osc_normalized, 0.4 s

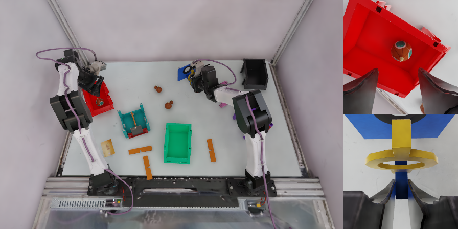R 531 -78 67, 75 41 -52, 49 -87 1, 16. L 458 440 111, 31 -21 -93, -57 -82 0, 56. Camera -174 13 968, 50 3 -87, 1 -100 -3

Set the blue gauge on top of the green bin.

[-0.015, 0.004, 0.010, -0.029, -0.007, 0.029, 1.00, 0.000, 0.000, 0.000, 0.000, 0.000, 0.000, -0.35]
